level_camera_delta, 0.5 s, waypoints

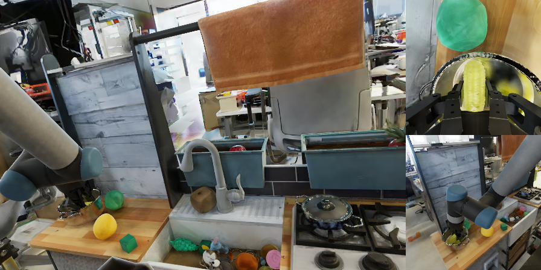R -466 396 719, 4 95 31, -13 32 -94, 29. Camera 428, -6 30 95, 98 19 0

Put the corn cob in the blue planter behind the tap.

R502473495500500500471
